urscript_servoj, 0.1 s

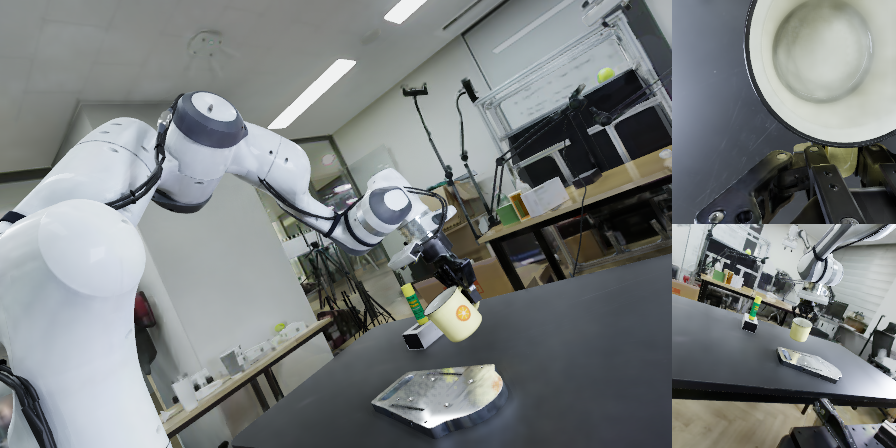R joints 24 50 -25 -90 12 139 26, 715 4 106, 8 -17 -98, 46 88 -12, 17. Camera -59 -473 335, 71 70 6, 65 -62 -44
servoj([0.4111, 0.8641, -0.4294, -1.5762, 0.2171, 2.4318, 0.4474])
rq_move(204)

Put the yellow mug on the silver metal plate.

servoj([0.6898, 0.7073, -0.6370, -1.9190, 0.0932, 2.6208, 0.7210])
rq_move(255)
